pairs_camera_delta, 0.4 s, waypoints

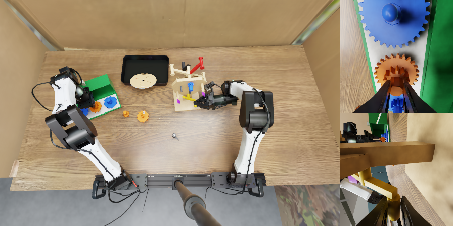R 133 -47 893, -97 15 20, 24 30 92, 15. L -402 -44 899, 3 35 94, -35 -88 34, 16. Camera 893, -1 -33 -94

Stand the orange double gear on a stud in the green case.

R: position x=+0 y=+0 z=+0 grip=-15 | L: position x=+0 y=+6 z=+15 rotation rx=+0.5 ry=-0.1 rz=+0.0 grip=-15
